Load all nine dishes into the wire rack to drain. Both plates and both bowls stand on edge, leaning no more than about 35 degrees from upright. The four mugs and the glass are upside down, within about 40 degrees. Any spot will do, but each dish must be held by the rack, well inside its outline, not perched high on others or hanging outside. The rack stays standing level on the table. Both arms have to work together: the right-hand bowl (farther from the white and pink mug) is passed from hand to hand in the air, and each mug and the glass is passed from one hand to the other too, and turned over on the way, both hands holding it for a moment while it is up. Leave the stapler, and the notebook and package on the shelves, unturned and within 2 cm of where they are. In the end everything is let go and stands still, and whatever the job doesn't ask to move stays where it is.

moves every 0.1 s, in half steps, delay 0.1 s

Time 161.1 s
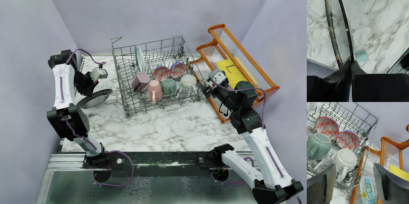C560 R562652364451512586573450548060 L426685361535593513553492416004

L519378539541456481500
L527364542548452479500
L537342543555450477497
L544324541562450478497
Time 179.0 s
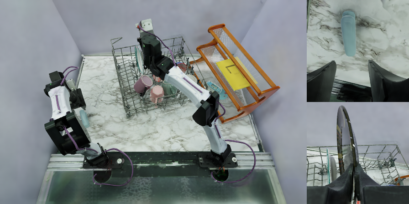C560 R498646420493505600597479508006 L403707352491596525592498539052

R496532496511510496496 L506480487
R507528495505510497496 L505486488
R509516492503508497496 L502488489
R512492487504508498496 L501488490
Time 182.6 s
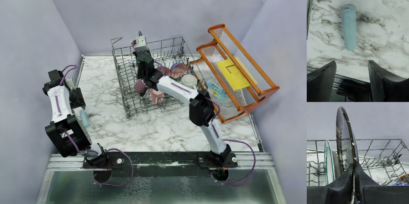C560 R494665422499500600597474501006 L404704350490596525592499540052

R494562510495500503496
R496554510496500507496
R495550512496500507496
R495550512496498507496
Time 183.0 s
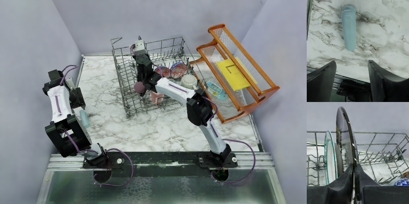C560 R493671422499502600596473502006 L404704350490596525592499540052

R499550513495500506496
R504552514495500506496
R507550517493500505496
R508550515493500505496
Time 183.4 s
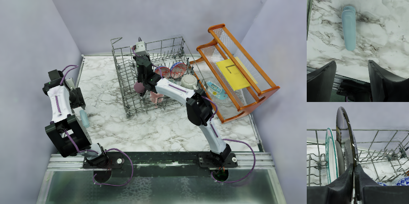C560 R493674422499503600597475502006 L404704350490596525592499540052

R506544514493500505496
R504540511495500503496
R499534510
R501532508
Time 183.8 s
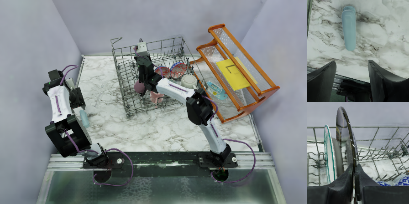C560 R494676423499504600597477502006 L404704350490596525592499540052

R499532507
R501532508
R501532508
R501530508
R499526507
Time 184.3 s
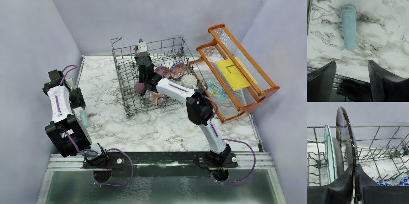C560 R495677424499505600597478502006 L404704350490596525592499540052

R499518504
R497506500
R501496499
R501492499
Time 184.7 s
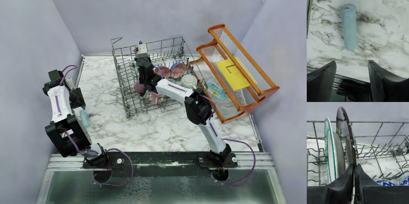C560 R494681425498507600597477503006 L404704350490596525592499540052

R501492499
R501492499
R501492499
R501492499
R501492499
R501492499
R501492499
R501492499
R501492499
R501492499
R501494499
R501494499
R501494499
R501494499501500501520
R501494499501500501520
R502486483497502497517
R502494464489502488500
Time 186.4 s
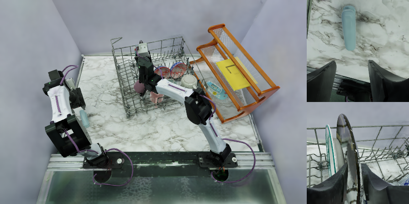C560 R494678425499503600598482501024 L404704350490596525592499540052

R498472448486502485500
R492454434486500485500
R495442424487496488536
R505432422488496489536
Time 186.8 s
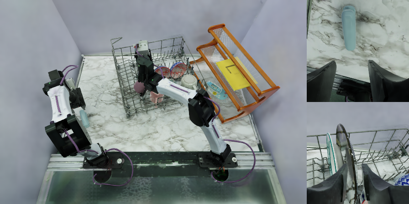C560 R494668419501501600599483499029 L404704350490596525592499540052

R536448417487498488527
R560472411484500485500
R577510408482500481500
R578534409480500480500
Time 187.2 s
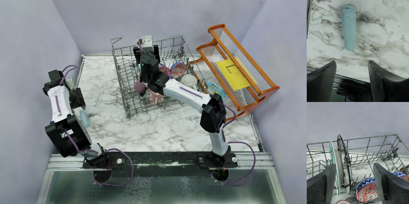C560 R500650406500499600599487500060 L404704350490596525592499540052

R575548412479500479500
R571548414480498480500
R573548415483498480500
R575548412483496480500
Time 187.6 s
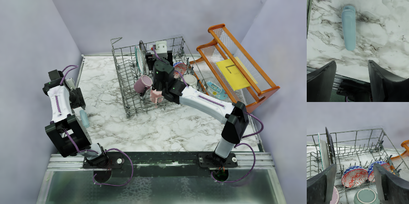C560 R514646392501500600599486499060 L404704350490596525592499540052

R570550421486496480500
R561550428486496480500
R543558445485496478500
R529562459484496475500
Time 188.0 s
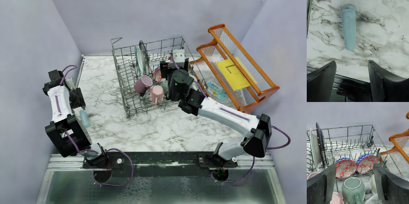C560 R527643378500499600599489499060 L404704350490596525592499540052

R509570478483496474500
R494576492481496473500
R484576500481496470500
R482576503481496470500
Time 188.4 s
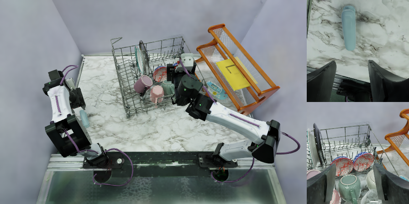C560 R532641374501497600600491499060 L404704350490596525592499540052

R482576503481496470500
R482576503481496470500
R483572504481496473500
R486560504484496475500
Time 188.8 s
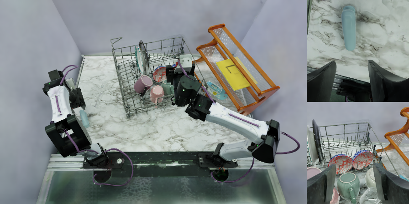C560 R531644374500500600599487500060 L404704350490596525592499540052

R492542503489498482500
R497524500494498489500
R499506499
hold
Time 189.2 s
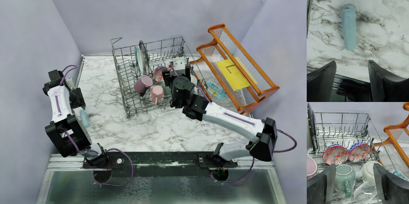C560 R530651374500506600598478501060 L404704350490596525592499540052

R500496500
R500494500
R500494500
R500494500
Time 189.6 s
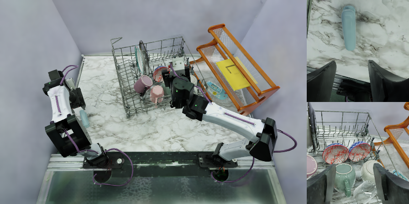C560 R530651374499506600597477502060 L404704350490596525592499540052

R500494500
R500494500
R500494500
R500494500
R500494500
R500494500
R500494500
R500496500
R500496500
hold
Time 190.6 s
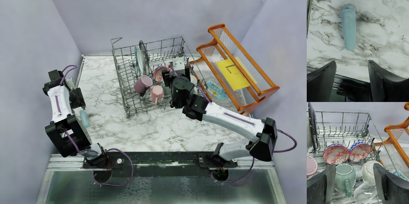C560 R530651374499506600598478502060 L404704350490596525592499540052

hold
hold
hold
hold
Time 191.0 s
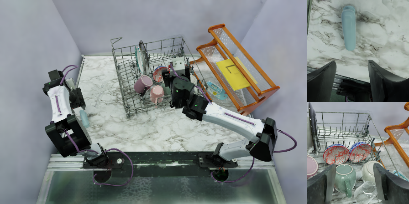C560 R530651374499506600598478502060 L404704350490596525592499540052

hold
hold
hold
hold
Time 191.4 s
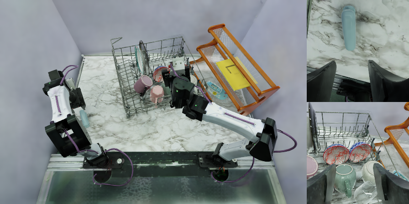C560 R530651374499506600598478502060 L404704350490596525592499540052

hold
hold
hold
hold
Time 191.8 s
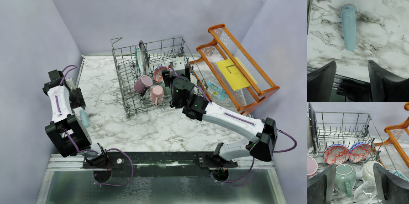C560 R530651374499506600598478502060 L404704350490596525592499540052

done
